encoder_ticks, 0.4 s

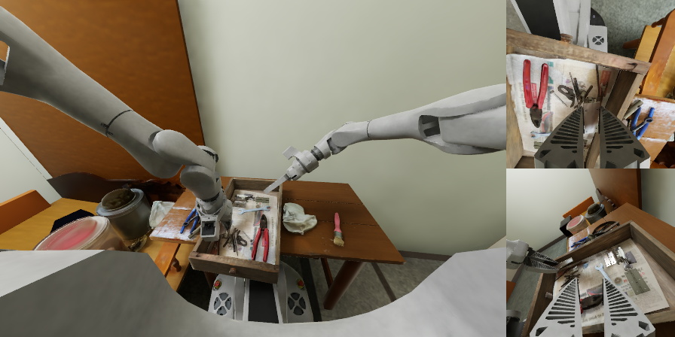R joints 14 -42 -124 -70 86 -23 62, 282 -42 161, -12 77 -62, 85 -25 -47, 48. L joints -47 40 151 -146 16 15 -50, 126 148 98, 28 3 -96, -7 100 1, 31. Base. Camera -239 22 582, 86 1 -51, 0 -100 -1
2209,1576,637,1246,3022,1787,2752,48,1513,2502,3769,387,2227,2218,1479,31,0,0,2048

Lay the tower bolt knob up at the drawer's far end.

2163,1530,654,1237,3127,1755,2736,48,1410,2680,3917,418,2329,2071,1651,25,0,0,2048
